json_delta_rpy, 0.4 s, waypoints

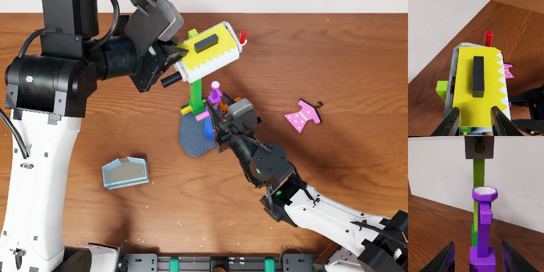R 337 10 249, 86 50 1, 50 -86 1, 35. L 354 82 424, 48 -73 -50, -85 -53 -4, 23. Camera 29 36 909, 33 0 -94, 0 -100 0

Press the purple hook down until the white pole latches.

{"right": {"position": {"x": 13.6, "y": 3.9, "z": 11.3}, "rotation": {"roll": 0.9, "pitch": -1.3, "yaw": 0.0}, "grip": 0.37}, "left": {"position": {"x": 0.7, "y": -0.1, "z": -0.5}, "rotation": {"roll": 0.1, "pitch": 0.4, "yaw": 0.4}}}
